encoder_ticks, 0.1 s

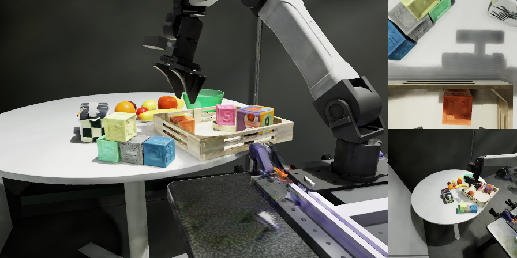R joints 21 134 123 -76 -19 -84, 424 180 119, -9 31 -95, 96 28 0, 74. Camera -369 356 278, 93 -23 -29, -24 -97 0
2291,3577,3444,1180,1833,1088,74

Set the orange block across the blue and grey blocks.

2287,3594,3448,1182,1829,1082,74
